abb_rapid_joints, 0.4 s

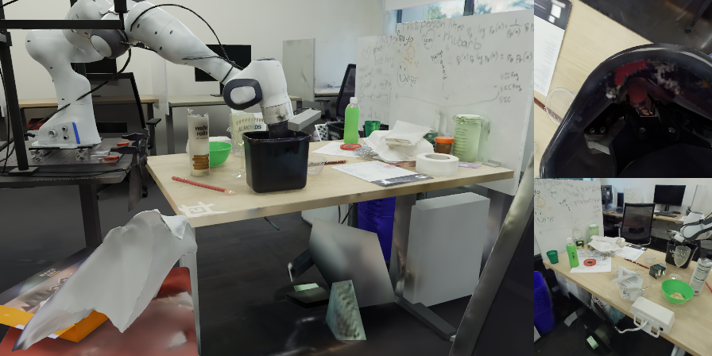R joints -54 70 36 -70 -39 140 -152, 699 -370 44, 23 0 -97, -67 -73 -16, 39. Camera 451 -1581 382, 14 95 -27, 99 -14 0
MoveAbsJ [-54.1,70.2,35.7,-70.2,-38.6,139.9,-152.2], vmax, fine, tool0;
g_MoveTo 39.3;

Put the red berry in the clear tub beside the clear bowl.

MoveAbsJ [-53.1,61.6,36.5,-70.1,-37.1,122.0,-136.3], vmax, fine, tool0;
g_MoveTo 0.0;
